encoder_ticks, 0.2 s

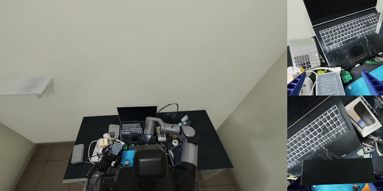R joints -91 -43 63 -102 -70 91 22, 436 -54 257, 39 -4 -92, -51 -84 -18, 88. L joints 36 33 7 -137 67 23 134, 332 248 200, 88 -36 -31, -41 -90 -12, 103. Camera -97 1 1313, 68 -2 -73, -5 -100 -2
1014,1559,2767,892,1251,3087,2294,88,2461,2419,2133,493,2811,2308,3567,103

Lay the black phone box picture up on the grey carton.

985,1609,2778,924,1240,3079,2324,73,2454,2446,2052,503,2823,2223,3624,103
